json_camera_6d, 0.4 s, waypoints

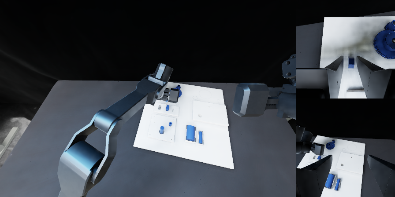R 263 -17 308, 0 -28 96, 100 -1 0, 61. L 54 -26 638, 16 -2 99, 97 19 -16, 22. Camera 537, -2 -58 -81
{"right": {"position": [0.263, -0.017, 0.308], "rotation": [-0.013, -0.959, -0.282, 1.000, -0.013, -0.002], "gripper": 0.061}, "left": {"position": [0.054, -0.026, 0.638], "rotation": [0.181, -0.983, -0.046, 0.970, 0.186, -0.159], "gripper": 0.022}}

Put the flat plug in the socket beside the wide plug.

{"right": {"position": [0.263, -0.017, 0.308], "rotation": [-0.013, -0.959, -0.282, 1.000, -0.013, -0.002], "gripper": 0.061}, "left": {"position": [0.053, -0.026, 0.638], "rotation": [0.181, -0.982, -0.047, 0.970, 0.186, -0.159], "gripper": 0.001}}
